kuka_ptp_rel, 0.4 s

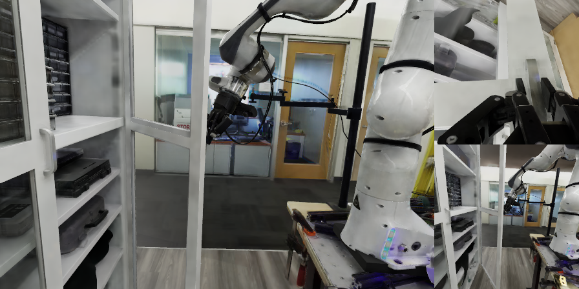R joints -33 -8 -3 -142 45 133 -107, 445 -205 205, 41 34 -85, -63 78 1, 24. Camera 383 568 346, 3 -98 -20, -100 -4 5

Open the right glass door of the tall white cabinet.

PTP_REL {A1 -0.80, A2 -1.29, A3 -1.00, A4 -0.45, A5 -1.24, A6 -1.72, A7 -0.38}
GRIP(71.3)
